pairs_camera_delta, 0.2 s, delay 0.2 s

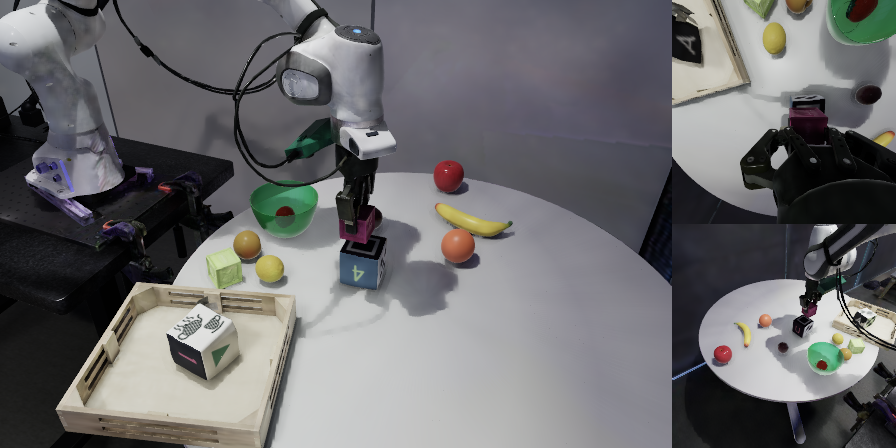R 38 -5 1020, 1 83 56, 38 -52 76, 48. Camera 721, 0 -82 -57

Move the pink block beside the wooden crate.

position x=-32 y=+89 z=-75 rotation rx=+0.5 ry=+9.3 rz=+6.9 grip=-40
